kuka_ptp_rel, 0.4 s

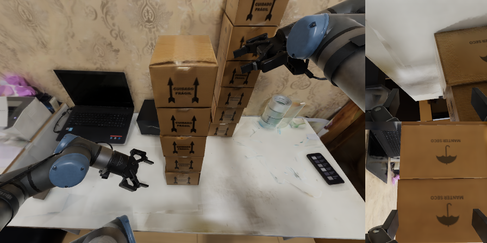R joints -85 -86 -89 -88 154 97, 461 -159 535, -2 90 -44, -100 -3 0, 88. L joints -60 -69 -144 -86 48 -44, 299 117 141, 2 -76 -65, 99 -6 10, 87. Camera 22 -21 745, 69 2 -72, 4 -100 0

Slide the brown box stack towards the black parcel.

L: PTP_REL {A1 1.02, A2 1.56, A3 -8.63, A4 7.02, A5 0.81, A6 1.32}
L: GRIP(87.1)
